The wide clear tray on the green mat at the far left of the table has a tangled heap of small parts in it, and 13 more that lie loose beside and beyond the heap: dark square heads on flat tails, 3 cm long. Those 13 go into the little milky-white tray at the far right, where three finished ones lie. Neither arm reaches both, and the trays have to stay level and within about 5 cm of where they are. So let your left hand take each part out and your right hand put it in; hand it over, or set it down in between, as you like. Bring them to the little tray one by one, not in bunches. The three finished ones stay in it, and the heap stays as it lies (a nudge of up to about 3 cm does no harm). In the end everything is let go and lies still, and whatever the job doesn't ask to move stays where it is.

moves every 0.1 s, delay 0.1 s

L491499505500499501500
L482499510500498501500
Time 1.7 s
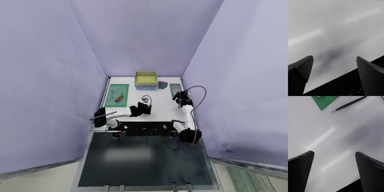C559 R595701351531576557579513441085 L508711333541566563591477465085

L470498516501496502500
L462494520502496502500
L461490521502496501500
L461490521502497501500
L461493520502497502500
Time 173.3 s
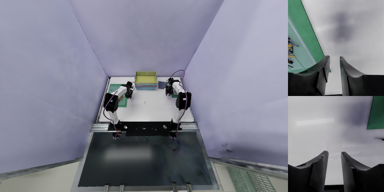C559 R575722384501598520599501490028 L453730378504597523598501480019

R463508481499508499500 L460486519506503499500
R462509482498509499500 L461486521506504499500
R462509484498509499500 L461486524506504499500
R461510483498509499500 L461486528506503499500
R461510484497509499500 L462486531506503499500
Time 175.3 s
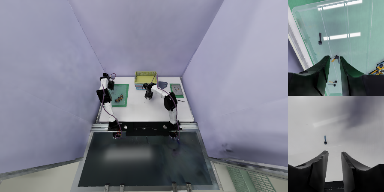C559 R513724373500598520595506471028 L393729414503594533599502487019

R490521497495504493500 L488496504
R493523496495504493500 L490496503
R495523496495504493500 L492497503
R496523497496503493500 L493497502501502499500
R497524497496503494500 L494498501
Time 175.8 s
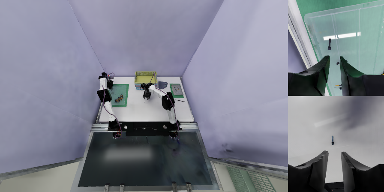C559 R508725373501598518595505468028 L388731417503595532599501487019

R498525497496502494500 L494498501
R499526497497502494500 L495500502
R499527497497502494500 L496503503
R500526497497502494500 L496501504
R500525497497502494500 L497499504
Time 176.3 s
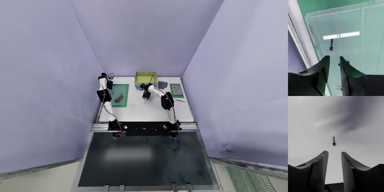C559 R507727373502598518594504467028 L387732417504595531599500487019

R502525497496502494500 L497497504
R502524496496501494500 L497494504503502500500
R502523497497501494500 L497494504503502500500
R502523497497501494500 L497494504503502499500
R502521497497501494500 L497494504
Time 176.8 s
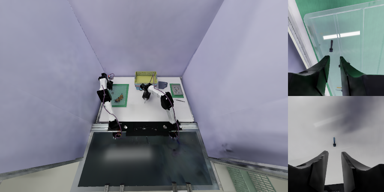C559 R506729373503599517594503467028 L387733417504595531599500487019

R501514498498501496500 L498494503
R501504499 L499495503
R501497501 L501499501
R500495501
R500495501
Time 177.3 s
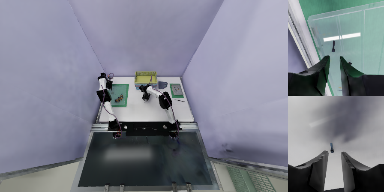C559 R507734372508599514594498466028 L386732418505594533599500486019

R499495501
R499495501
R499495501
R499496500
R500496500
R500496500
R497500497 L499504500
R495503493 L498507500
R492507490 L497510501499499500507
R492510487 L497511502499499501507
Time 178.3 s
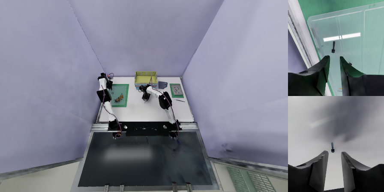C559 R506734372507599515594498466028 L386733418505594533599500485020

R495510488 L497509502500499501505
R499511492 L497508503
R501510497 L497506504
R502509499 L497507503
R502509499 L498510501
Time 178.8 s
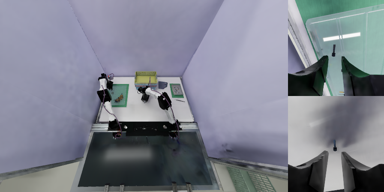C559 R504737369507599514594498466028 L386735419505594533599500485025

R502510499 L499513499
R503512498 L499515498
R504513497 L499514498
R504511497 L499510499
R503509497 L499508499
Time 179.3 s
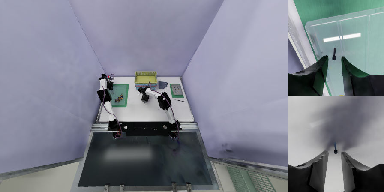C559 R504738369507599515594499466028 L386737419505594533599500485025

R503508497 L499507498
R503508497 L499506498
R504507497 L499506497
R504508497 L499506497
R504506497 L499505497
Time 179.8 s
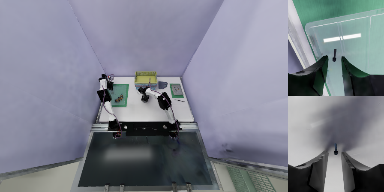C559 R504739369507599515594499466028 L386738420505594534599500485025

R502504499 L499502498
L499502498
L499502499
L499502499
L499502499
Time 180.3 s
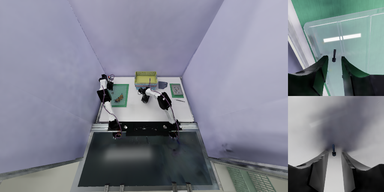C559 R504740368507599515594498466028 L386739419505594534599500486025

L499502499
L500502499
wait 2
L499501499
R500501500500500500476 L499501499499500500481
R500501500500500500476 L500501499499501500481
R502501499499500499484 L499501499499501500487
R502501499 L498501500
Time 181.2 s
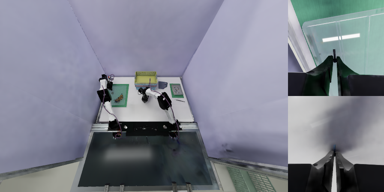C559 R504740369507599515594499466006 L386739419505594533599499487006

R502501499
R501501499
R501494499 L499495500500501501506
R501488499500500500505 L499489500
R500483499 L499484500
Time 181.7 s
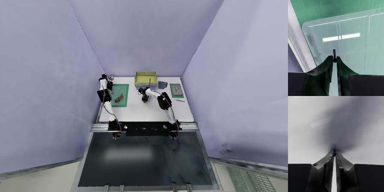C559 R504740369507599515594499466006 L386739419506594533599499486006

R500479501 L499480500
R498479502 L501480500
R496480504 L503481501
R496482504 L503484501
R496483504 L503485501503500498500
